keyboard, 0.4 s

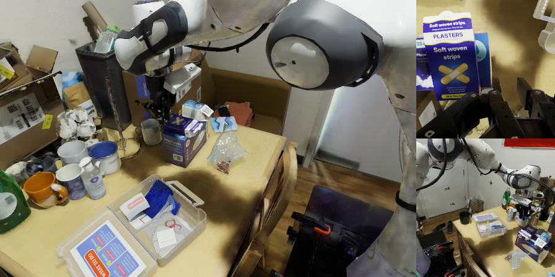R -142 454 708, 1 100 4, -49 4 -87, 27. Camera 673, 0 60 80, 100 0 0

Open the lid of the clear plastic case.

> a42 f7 s102 i1 e5 l1
